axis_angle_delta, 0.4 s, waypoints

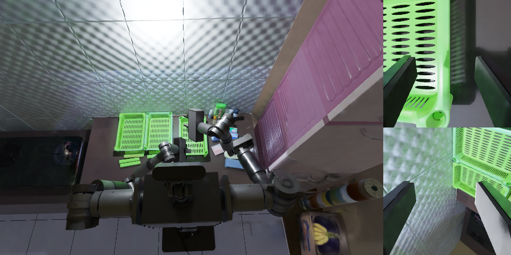R 425 -22 429, 60 43 -68, -76 4 -65, 40. L 356 -26 121, 18 -42 -89, -98 2 -20, 38. Camera -132 -33 1419, 46 -2 -89, -4 -100 0

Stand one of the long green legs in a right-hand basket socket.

right position: 0.1 0.1 0.3
left position: 11.3 3.8 -0.2; rotation: -0.14 -0.98 0.16 24.8; gripper: 3.8
